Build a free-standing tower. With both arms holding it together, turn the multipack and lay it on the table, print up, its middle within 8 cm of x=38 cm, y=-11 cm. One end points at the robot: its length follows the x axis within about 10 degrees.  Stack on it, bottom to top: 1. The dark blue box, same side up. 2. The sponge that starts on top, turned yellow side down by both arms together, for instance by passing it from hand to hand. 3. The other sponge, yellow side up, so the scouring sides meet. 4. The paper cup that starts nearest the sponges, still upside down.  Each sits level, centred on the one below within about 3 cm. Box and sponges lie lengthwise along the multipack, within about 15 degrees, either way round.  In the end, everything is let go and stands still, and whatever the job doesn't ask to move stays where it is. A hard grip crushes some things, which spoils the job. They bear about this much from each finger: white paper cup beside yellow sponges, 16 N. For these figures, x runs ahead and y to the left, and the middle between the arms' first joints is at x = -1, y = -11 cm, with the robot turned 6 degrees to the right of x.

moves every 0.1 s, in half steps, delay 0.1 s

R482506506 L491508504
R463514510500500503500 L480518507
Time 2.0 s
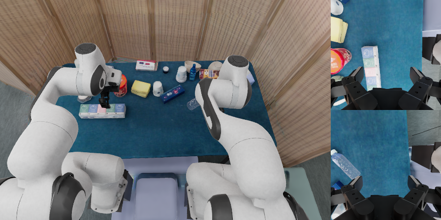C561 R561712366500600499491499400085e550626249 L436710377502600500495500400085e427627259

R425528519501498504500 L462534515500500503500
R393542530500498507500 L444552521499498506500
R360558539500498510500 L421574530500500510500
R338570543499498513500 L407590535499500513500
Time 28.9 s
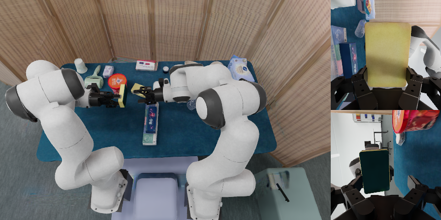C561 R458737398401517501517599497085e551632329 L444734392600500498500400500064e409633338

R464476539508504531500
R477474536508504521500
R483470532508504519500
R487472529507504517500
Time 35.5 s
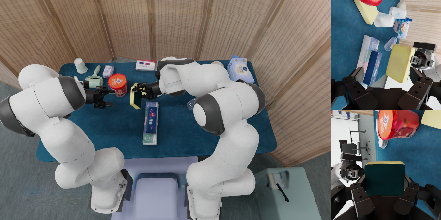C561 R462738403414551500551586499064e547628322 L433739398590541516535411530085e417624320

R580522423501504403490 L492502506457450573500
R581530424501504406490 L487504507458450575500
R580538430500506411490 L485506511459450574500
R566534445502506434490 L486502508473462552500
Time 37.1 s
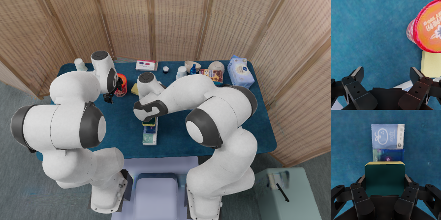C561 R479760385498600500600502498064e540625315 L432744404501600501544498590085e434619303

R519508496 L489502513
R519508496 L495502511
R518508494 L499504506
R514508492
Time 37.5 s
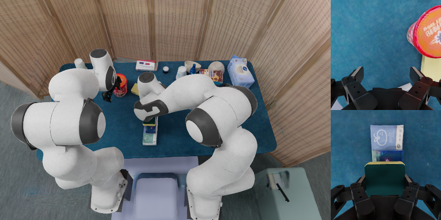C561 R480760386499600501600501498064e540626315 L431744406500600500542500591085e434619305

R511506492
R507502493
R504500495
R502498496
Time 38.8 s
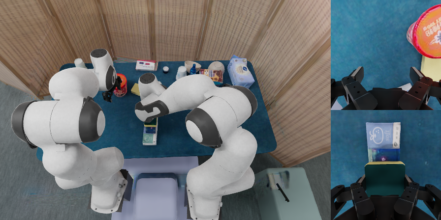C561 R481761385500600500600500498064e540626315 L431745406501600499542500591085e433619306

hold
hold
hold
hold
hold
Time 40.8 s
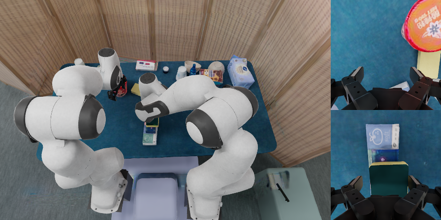C561 R482760385500600501600500497085e541625313 L438747410498600500544501590085e433620312

R510398493 L617578621499496496500
R556386489 L613580619498494494500
R601386486 L605580614498494494500
R648414482 L589580603498494494500
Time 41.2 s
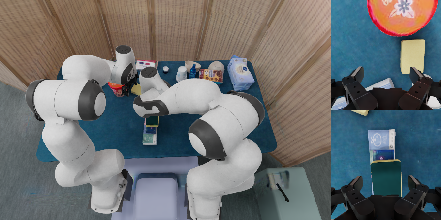C561 R484748386499600502600501496085e542622304 L454755423498600500544501590085e430625328

R677442476 L576580595499496496500
R688466470 L559580578
R685476465 L545580566
R667480465494496499500 L528574549
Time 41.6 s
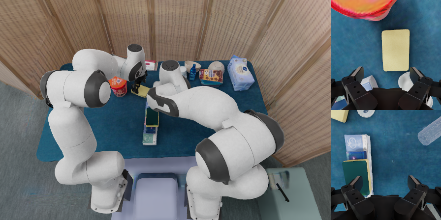C561 R509739386500600502600500496085e546619288 L465763433499600500544501590085e431633342

R651480467496496501500 L515568538500494497500
R628480469 L508550529
R612482474496496501500 L506534525
R588484476496496501500 L505522524
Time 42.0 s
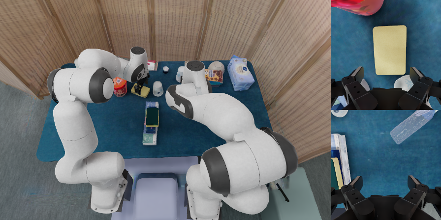C561 R532737384500600502600500495085e549619279 L467771435500600499544501590085e431638348

R575488478496494501500 L506514523
R549490482494494499500 L505514521
R528494485494494499500 L506514518
R512494486495494496500 L504516516
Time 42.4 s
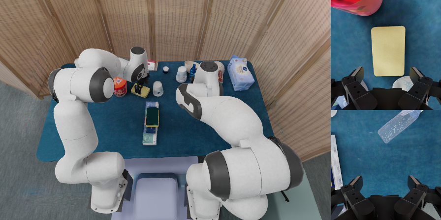C561 R543735382499600502600501495085e550619275 L467771436500600499543501590085e431639349

R506496488495494496500 L504514512
R505496489495496496500 L502510506
R505496489496496498500 L500504503
R504496492 L500498500
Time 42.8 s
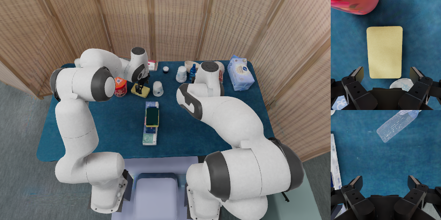C561 R543735382499600502600501496085e550619274 L468774438500600500542500591085e431640351

R504496495 L499494498
R503498498 L499494498
L499494496
L499496496
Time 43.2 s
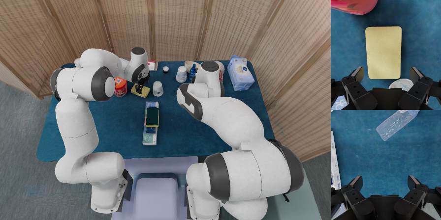C561 R544735381500600501600500497085e550619274 L468774438501600500542500591085e431641351

L499496496
L499496496
L498496497
L498496497
L498496497
L498496497
L498496497
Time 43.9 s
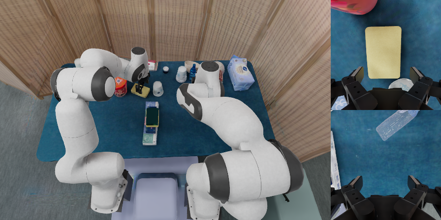C561 R544735381500600501600500497085e550619274 L468773439501600500542500591085e432641351

L498498494
L498500494
L498500494
L498500494
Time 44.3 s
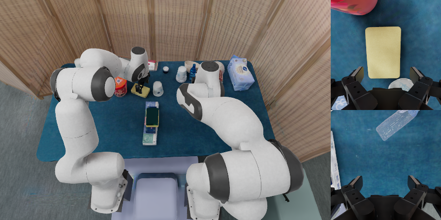C561 R544735381500600501600500497085e550619274 L468773438501600500542500591085e432640351

hold
hold
hold
hold
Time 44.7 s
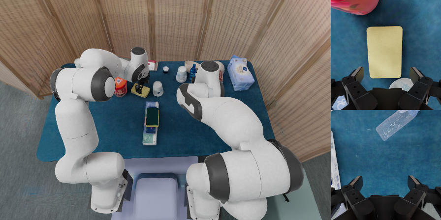C561 R544735381500600501600500497085e550619274 L468773438500600500542500591085e432640351

hold
L498510504
L497520507500498500500
L499532508
L503542508500496500500
L509550509
L513554511
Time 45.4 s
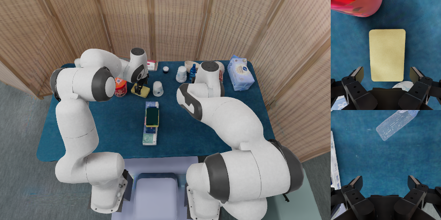C561 R544735381500600501600500497085e550619274 L466775437499600499540501591085e432641352

L511554509
L507552507
L507540510
L507530510
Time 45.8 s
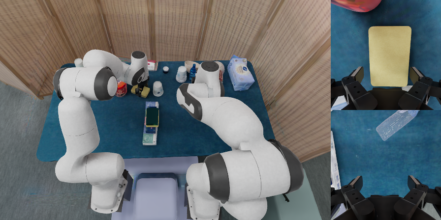C561 R544735381500600501600500497085e550619274 L466781436499600498540502592085e432643354

L508522511
L508516511
L509514513503498498460
L508514511503498498460
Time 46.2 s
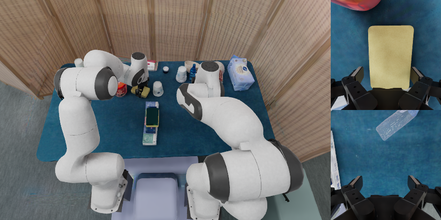C561 R544735381500600500600500497085e550619274 L466782436500600499540501592081e433644354

L507514510503500498464
L503512508502500499474
L503510508502500499481
L503512508502500499482
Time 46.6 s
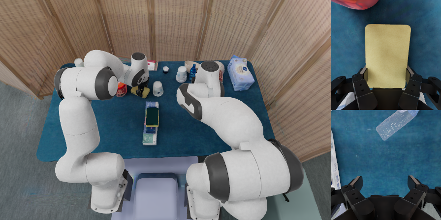C561 R544735381500600500600500497085e550619274 L467782437500600500539500592063e433644354

L503490508502500499482
L506470508502500499482
L506426508
L507382507
L513340483497518500490
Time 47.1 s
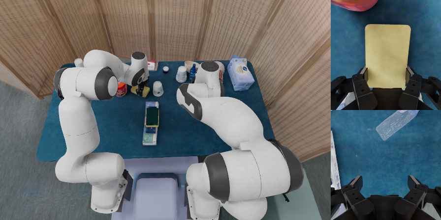C561 R544735381500600500600500497085e550619274 L467779438500600501539499592062e433642353

L514312458497536500490
L521328406494560499490
L521356359494578499490
L521404317496590501490
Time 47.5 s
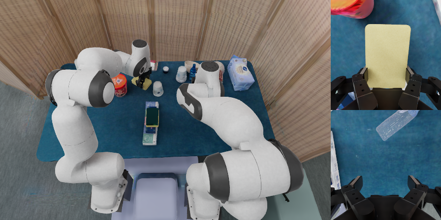C561 R544735381500600501600500497085e550619274 L472753434500600502559498581062e434631337

L519438297496598501490
L514462287497600502490
L511474290498602501490
L510480303501594502490
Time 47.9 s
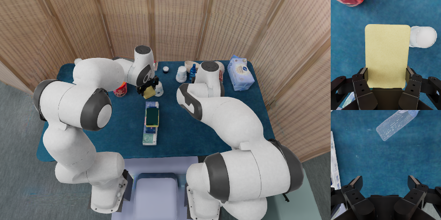C561 R544735381500600501600500497085e550619274 L478747410501600499587500550062e437622318

L512482311503586500490
L509496335506570501490
L509508355506558501490
L501530398504538499490
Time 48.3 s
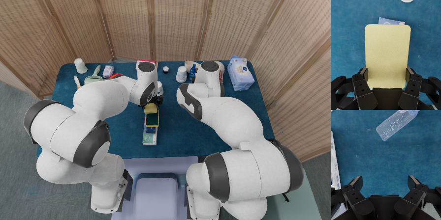C561 R544735381500600501600500497085e550619274 L482746385500600498599500512062e440619298

L496548434503524498490
L493550466502514496490
L494548482500510497490
L499532491498506497490
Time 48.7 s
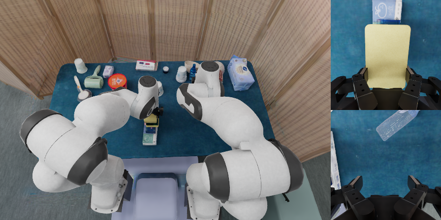C561 R544735381500600501600500497085e550619274 L482752375499600501600501500062e440619291

L503520493498506497490
L503512498498506497490
L502506499499506498490
L500506497499506498490
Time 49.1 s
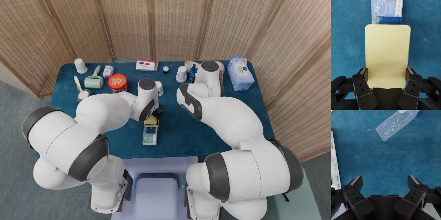C561 R544735381500600501600500497085e550619274 L482754374499600501600501500062e440619292

L500506497499506498490
L500506497
L499504498
hold
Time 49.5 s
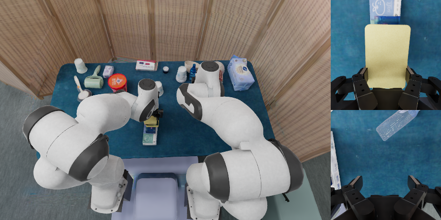C561 R544735381500600501600500497085e550619274 L482755374500600501600500498062e440619293

hold
hold
hold
hold
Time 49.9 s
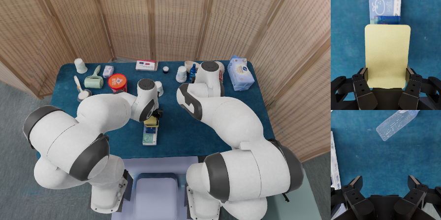C561 R544735381500600501600500497085e550619274 L482755374500600500600500497063e440619293

L502504499
L502508499
L502508499500500500523
L502506499498498501522
L500502497498498501522
L498498497498498501513
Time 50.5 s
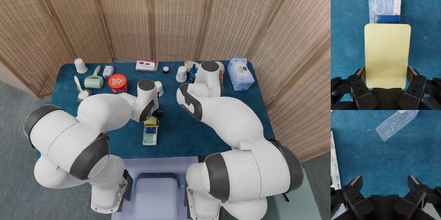C561 R544735381500600501600500497085e550619274 L482756374500600500600500497076e440619293

L498488497
L496478495
L496466495
L495456496
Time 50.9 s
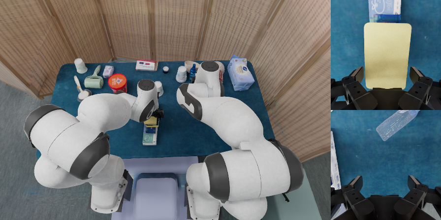C561 R544735381500600501600500497085e550619274 L482756374501600500600499498085e440619293

L497420507
L503390518
L510394569500504500500
L516410612500506500500
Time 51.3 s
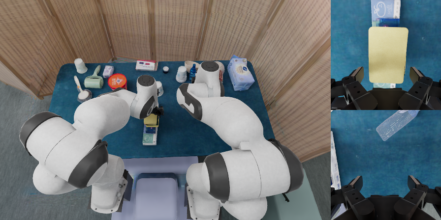C561 R544735381500600501600500497085e550619274 L482748376500600500600500498085e440619289

L515456644498508501500
L513498665495510504500
L516532676491512501500
L523550683488512501500
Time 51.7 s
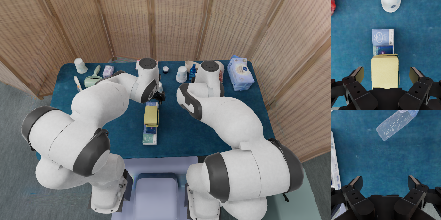C561 R544735381500600501600500497085e550619274 L484739394500600504600500493085e440619297

L528556682490510500492
L529554681493508500492
L526550666494506502495
L521546652496502505500
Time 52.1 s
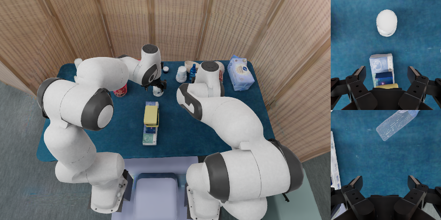C561 R544735381500600501600500497085e550619274 L487746418503600501599498486077e437625325

L516548624497502507500
L514550601497500507500
L509550567497498510500
L503548542497498510500
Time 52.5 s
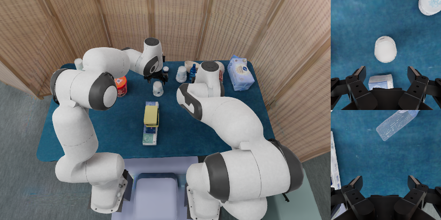C561 R544735381500600501600500497085e550619274 L490754434505600501598496483077e437634342

L497530527498496511500
L494512519500496510500
L493498517503496510500
L492492516503496510500
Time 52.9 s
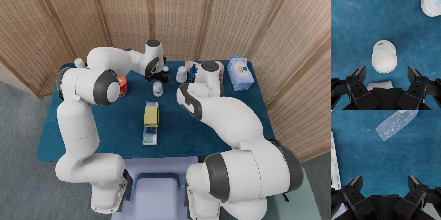C561 R544735381500600501600500497085e550619274 L491760437505600498598495482077e437638348

L491490514503496510500
L489492513503494510500
L491494509501494509500
L494496505500496507500
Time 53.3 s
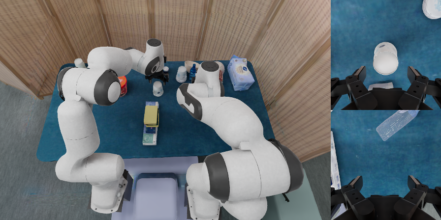C561 R544735381500600501600500497085e550619274 L490759438502600500599498484077e438638348

L497498502
hold
hold
hold
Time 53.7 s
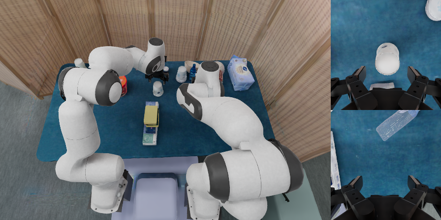C561 R544735381500600501600500497085e550619274 L490758439499600500599500485077e439638348

hold
hold
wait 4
L510514517
L517530534
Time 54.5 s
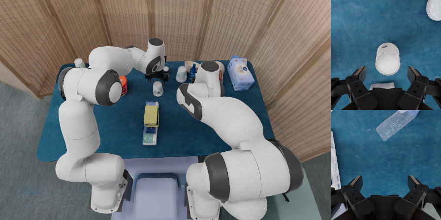C561 R544735381500600501600500497085e550619274 L490759439499600500599500485077e439639349

L517550530
L511566519
L504574505
L500574497
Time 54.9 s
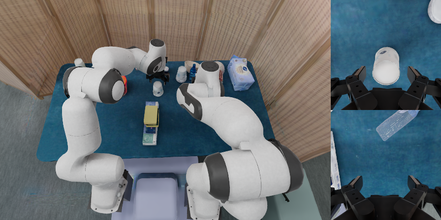C561 R544735381500600501600500497085e550619274 L491765441499600499599501484077e440643353

L499564496
L498554494
L499532496
L499516496
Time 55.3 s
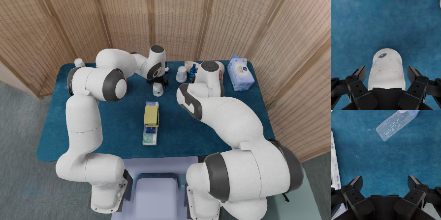C561 R544735381500600501600500497085e550619274 L491775441499600498599501484077e440647356

L500502497
hold
L500496497505500496480
L500496497505500496480
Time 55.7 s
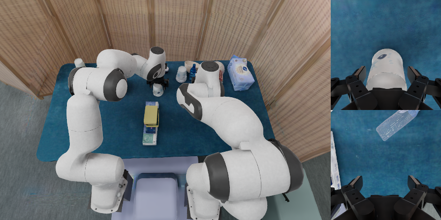C561 R544735381500600501600500497085e550619274 L491776441499600498599500484075e441648357

L496496495503500498484
L495496494502500499494
L496498491
L497496492
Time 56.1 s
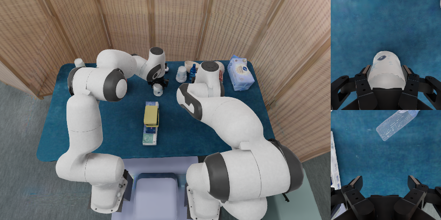C561 R544735381500600501600500497085e550619274 L491776441501600500599499484056e441647357

L495474494
L496452495
L499408498
L499372498
